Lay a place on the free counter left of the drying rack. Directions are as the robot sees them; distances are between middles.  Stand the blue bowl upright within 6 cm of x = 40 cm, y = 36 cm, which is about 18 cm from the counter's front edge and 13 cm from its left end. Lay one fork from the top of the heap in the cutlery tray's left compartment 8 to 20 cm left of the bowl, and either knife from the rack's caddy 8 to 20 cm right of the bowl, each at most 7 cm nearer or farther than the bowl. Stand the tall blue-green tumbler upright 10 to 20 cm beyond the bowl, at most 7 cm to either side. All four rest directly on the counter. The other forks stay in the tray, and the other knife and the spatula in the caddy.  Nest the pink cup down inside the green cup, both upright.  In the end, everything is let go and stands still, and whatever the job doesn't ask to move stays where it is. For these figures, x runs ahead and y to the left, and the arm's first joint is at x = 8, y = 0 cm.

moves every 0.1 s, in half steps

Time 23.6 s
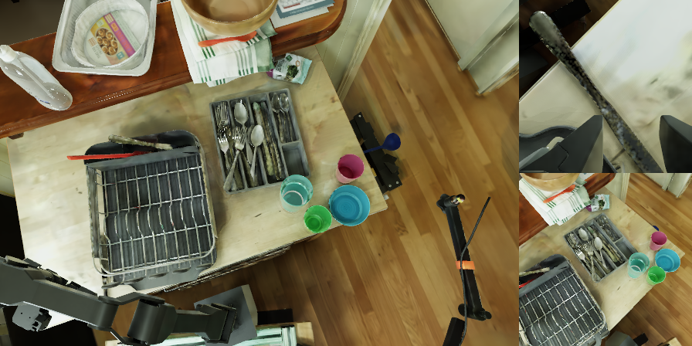C573 R391732249492599488413499549024

R530500640496582499500
R544498653496592499500
R561498659496598501500
R580498661493602502500
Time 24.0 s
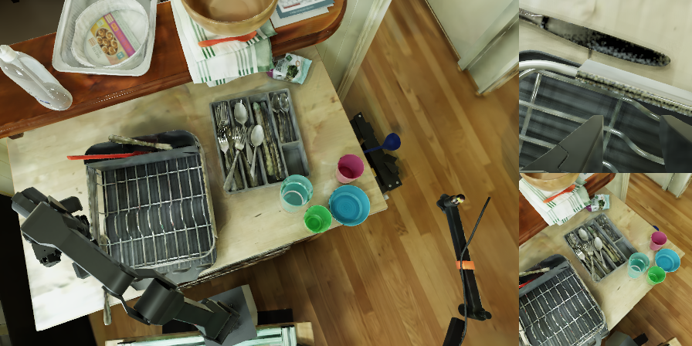C573 R402732279486599493460501592024

R599498659493606502500
R615498650495606502500
R632498639495606502500
R641498625494602504500
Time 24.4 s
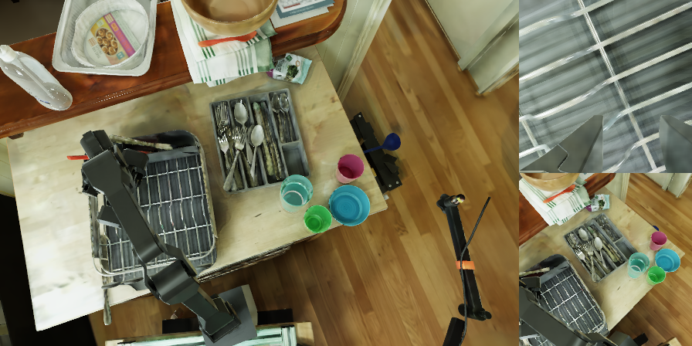C573 R426732308482598501532505595024

R649498609494600504500
R651498590494594504500
R643498571496586505500
R633498555496578505500
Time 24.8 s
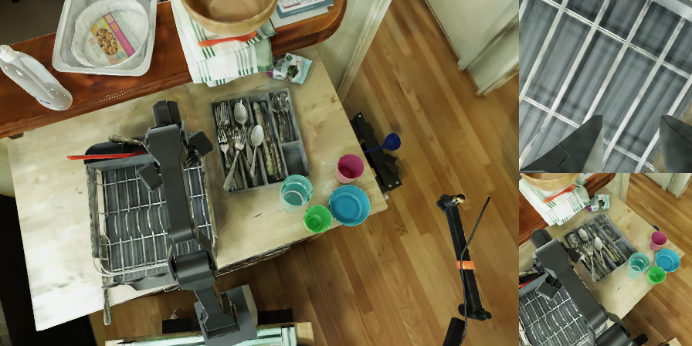C573 R455732325483598509582509557024

R618498539496566505500
R598498528499554504500
R573500517499540502500
R542500508499522502500
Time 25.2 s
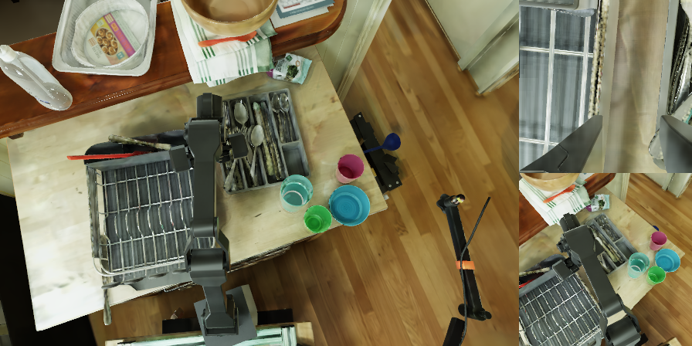C573 R473732329485598513596511525024

R516500503499508502500
hold
hold
hold
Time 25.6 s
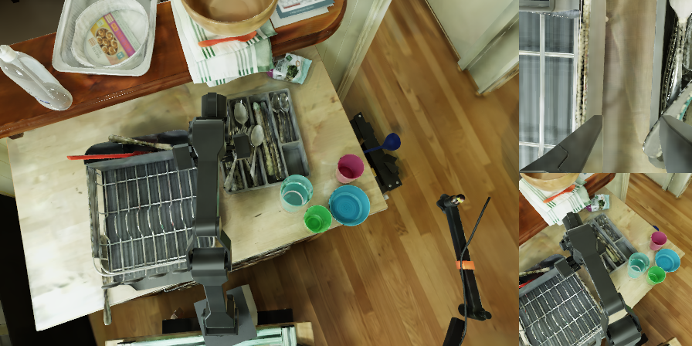C573 R474732330485598513597512523024

hold
R519526526499516508500
R565586574497552527500
R612636605496580543500
R605624581495570539500
